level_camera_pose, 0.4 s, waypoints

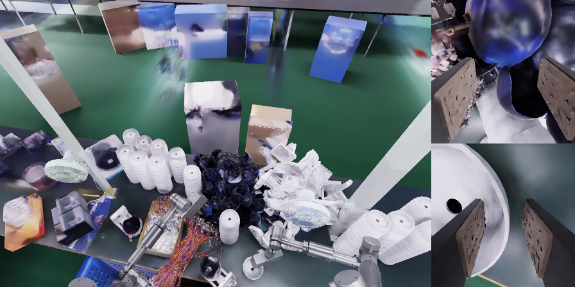R 225 1388 326, -8 100 -3, 94 8 32, 29. L -94 1276 597, 43 88 21, 67 -47 58, 48. Camera 1433, -1 75 66, 100 2 0
R556847332492600497594508532029 L476819399543588521567453558048

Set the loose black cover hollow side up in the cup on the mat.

R559834329492600497594508532029 L474818394547583529579446528047
